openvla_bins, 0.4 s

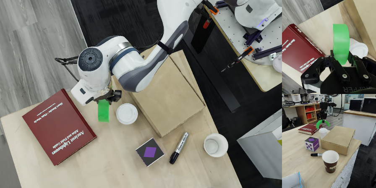R -136 26 1220, 0 35 94, 100 6 -2, 41. Camera 1350, 0 -20 -98

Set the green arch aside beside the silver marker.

165 176 91 129 137 171 5
